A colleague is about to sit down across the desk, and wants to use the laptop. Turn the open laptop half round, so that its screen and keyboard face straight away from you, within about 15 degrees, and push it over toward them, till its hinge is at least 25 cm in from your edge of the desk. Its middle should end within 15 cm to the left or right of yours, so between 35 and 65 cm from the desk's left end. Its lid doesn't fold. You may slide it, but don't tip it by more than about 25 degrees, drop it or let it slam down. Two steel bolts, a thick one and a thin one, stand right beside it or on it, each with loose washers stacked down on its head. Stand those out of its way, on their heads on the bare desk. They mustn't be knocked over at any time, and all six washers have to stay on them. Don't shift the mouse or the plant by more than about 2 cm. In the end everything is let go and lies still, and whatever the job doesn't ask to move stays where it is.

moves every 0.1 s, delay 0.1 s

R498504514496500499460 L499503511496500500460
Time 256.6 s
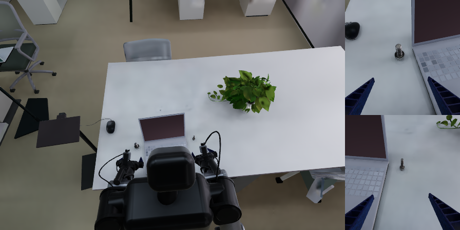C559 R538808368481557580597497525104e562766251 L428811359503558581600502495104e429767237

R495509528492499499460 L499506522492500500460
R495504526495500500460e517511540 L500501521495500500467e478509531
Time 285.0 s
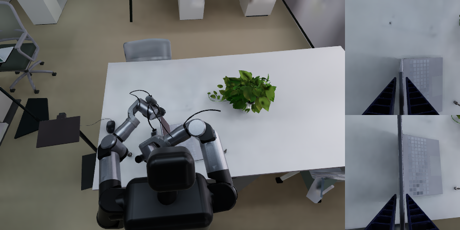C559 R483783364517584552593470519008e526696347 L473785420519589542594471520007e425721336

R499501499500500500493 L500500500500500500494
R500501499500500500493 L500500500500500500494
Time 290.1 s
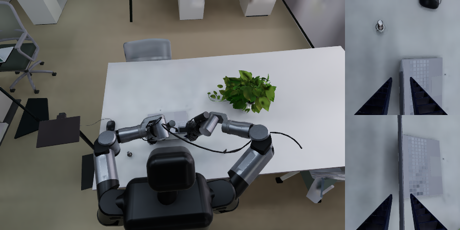C559 R511783387450584521490470595036e589692334 L453785381460589523489470595036e422712337

hold
R500484496500500500537 L500485495500500500537
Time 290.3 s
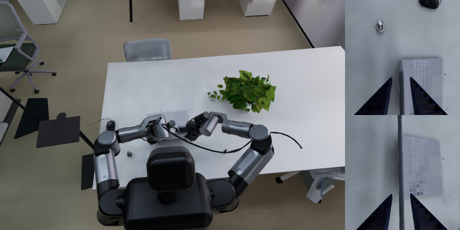C559 R511783387450584521490470595036e590692334 L453785381460589523489470595036e422712337

R501468491500500500537 L500469490500500500537
R509453489501500500524 L494454488501500499524
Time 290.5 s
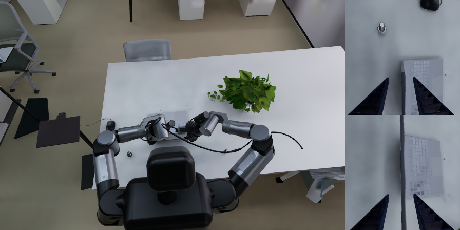C559 R511777385450584521489471595066e591690332 L453779379460589523489471595067e420709337

R517449487501500500506 L486450486500500499506e480461494
R524457491 L479457488e476461491
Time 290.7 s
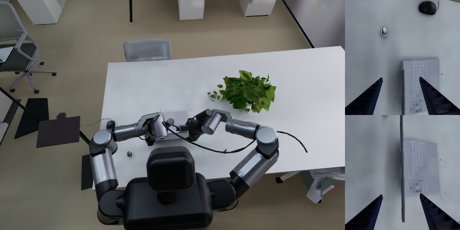C559 R515767382450584520490471595072e595686327 L450769375461589521488472595072e417703335

R526466494 L476466491
R517483497 L485484494
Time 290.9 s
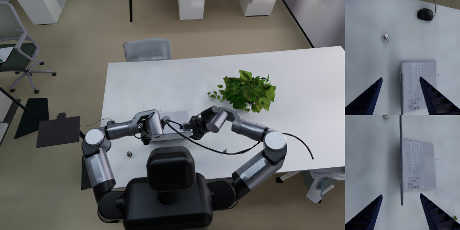C559 R520761381450584521489470595072e598684322 L445762373460589522488471595073e412697333

R505493500e505503495 L497494498
hold
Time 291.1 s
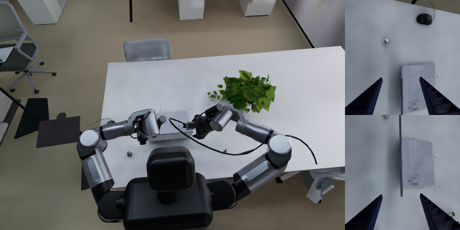C559 R521759381450584521489470595072e600684320 L444761373460589522488471595073e410696333

hold
hold
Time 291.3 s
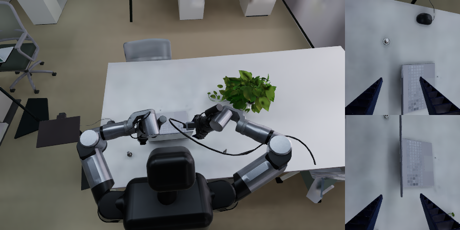C559 R521759381450584521489470595072e600684320 L444761373460589523488471595073e410696333

hold
hold
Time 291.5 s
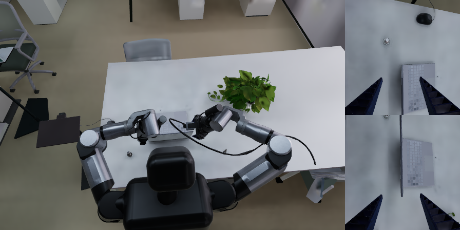C559 R521759381450584521489470595072e600684320 L444761373460589523488471595073e410696333

hold
hold
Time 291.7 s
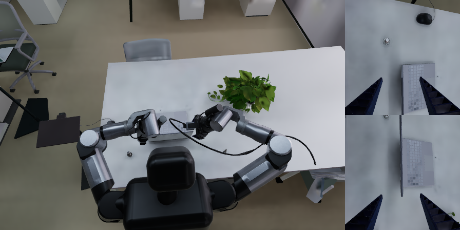C559 R521759381450584521489470595072e600684320 L444761373460589523488471595073e410696333

hold
hold
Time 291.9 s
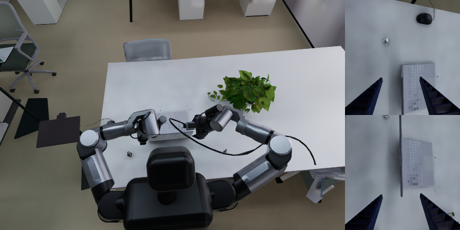C559 R521759381450584521489470595072e600684320 L444761373460589523489471595073e410696333

hold
hold
